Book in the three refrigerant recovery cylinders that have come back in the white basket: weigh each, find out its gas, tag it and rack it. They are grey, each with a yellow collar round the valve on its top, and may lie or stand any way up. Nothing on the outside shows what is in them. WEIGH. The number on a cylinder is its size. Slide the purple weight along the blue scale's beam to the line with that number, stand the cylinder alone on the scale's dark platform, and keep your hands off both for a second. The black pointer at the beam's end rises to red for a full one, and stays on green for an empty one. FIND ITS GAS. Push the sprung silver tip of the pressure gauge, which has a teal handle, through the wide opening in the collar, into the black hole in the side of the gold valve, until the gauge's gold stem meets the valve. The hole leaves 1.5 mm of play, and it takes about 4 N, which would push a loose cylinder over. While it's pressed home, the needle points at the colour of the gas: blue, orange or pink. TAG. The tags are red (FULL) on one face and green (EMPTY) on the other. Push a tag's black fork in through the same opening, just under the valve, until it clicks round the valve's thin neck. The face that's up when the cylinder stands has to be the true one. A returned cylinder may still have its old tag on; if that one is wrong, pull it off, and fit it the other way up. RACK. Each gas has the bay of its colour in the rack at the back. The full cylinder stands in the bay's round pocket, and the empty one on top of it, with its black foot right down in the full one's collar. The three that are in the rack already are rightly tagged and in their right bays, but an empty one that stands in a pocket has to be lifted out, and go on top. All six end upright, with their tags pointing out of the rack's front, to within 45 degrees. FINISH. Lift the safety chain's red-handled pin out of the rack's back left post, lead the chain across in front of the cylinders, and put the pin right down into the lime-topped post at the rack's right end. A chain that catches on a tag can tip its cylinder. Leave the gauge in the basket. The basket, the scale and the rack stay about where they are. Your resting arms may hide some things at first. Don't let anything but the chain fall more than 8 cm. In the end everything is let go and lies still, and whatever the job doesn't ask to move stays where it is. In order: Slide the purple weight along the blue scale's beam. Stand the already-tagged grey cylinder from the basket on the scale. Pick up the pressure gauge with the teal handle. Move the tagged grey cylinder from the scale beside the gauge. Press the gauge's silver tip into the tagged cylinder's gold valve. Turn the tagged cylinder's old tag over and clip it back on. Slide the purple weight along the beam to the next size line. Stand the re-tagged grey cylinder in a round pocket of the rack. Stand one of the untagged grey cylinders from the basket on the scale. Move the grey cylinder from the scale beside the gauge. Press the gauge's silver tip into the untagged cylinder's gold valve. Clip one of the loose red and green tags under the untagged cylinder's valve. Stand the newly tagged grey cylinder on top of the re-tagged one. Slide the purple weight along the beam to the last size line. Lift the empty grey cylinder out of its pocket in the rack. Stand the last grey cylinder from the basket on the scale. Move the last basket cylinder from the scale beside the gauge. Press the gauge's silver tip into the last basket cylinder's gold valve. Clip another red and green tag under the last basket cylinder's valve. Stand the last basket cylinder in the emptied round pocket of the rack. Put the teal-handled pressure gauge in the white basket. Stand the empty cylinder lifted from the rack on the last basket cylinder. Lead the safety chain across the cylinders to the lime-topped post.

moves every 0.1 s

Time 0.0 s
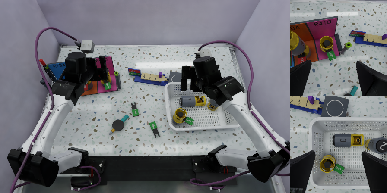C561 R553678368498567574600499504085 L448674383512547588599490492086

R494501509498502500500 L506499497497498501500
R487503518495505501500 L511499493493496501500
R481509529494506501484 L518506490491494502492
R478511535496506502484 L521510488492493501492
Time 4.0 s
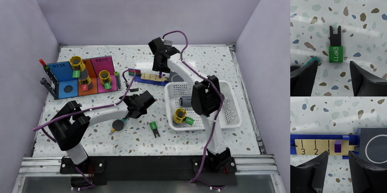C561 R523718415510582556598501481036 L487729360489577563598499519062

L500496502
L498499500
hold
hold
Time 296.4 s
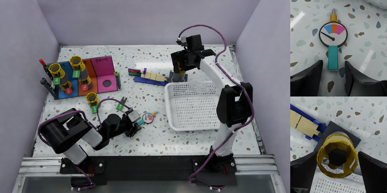C561 R548708410478579557594501535072 L493739344576540551556499417043

R498495507504500501493 L505499504503500498500
R498496506503500501471 L504499503502500499489
R498496505503500501475 L503498502501500499489
R498497504503500500482 L502499501501500500492
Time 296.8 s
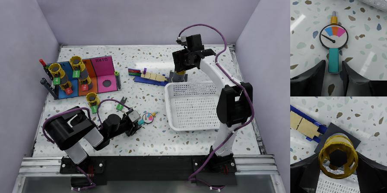C561 R547708411477579557594501535056 L494739345577538552556499417033

R499497504502500500487 L502499501
R499498504502500500487 L502499501
R499498504502500500487 L501499502
R498484503502502500490 L501499502500500500493
R496470502502503500490 L501499502500500500493
R494456501502505500490 L501499501500500500469
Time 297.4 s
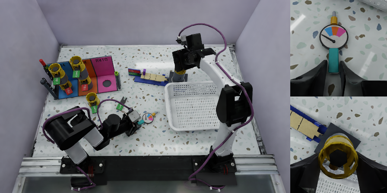C561 R547706412478579557594501535056 L494739345577538552556499417022

R495443499503507501490 L502499501500500500474
R494444495503507501490 L501499501500500500483
R490445489502508501490 L501499502500500500483
R489448484500510501490 L501499502500500500483
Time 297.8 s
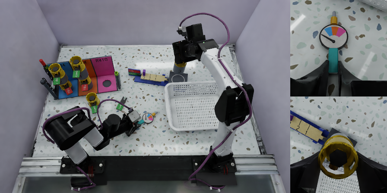C561 R545692413480577561595500530056 L494739345577538552556499417018

R488449481499512501490 L501499501
R481454476499514501490
R477460470500516501490
R476468467499517500490
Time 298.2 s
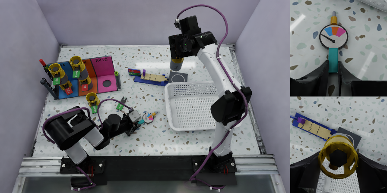C561 R538681409485577562597501522056 L494739345577538552556499417018

R473480464499518500490
R474487465500520500490
R477493467501521500490
R479499468502521500490
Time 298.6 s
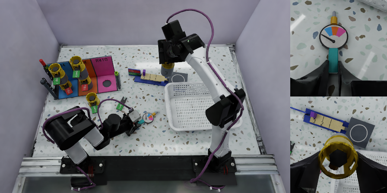C561 R526680399492579561599501512056 L494739345577538552556500417018

R480504469502521500490
R483509470502520499490
R484512471503520499490
R485515473504520499490
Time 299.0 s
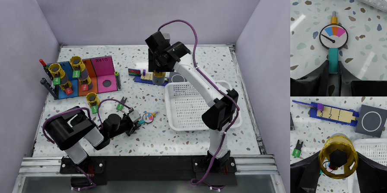C561 R517685392498580560600502501056 L494739345577538552556500417018

R487517475504520498490
R487519478505520499490
R488521481506520499490
R490526482505520498490
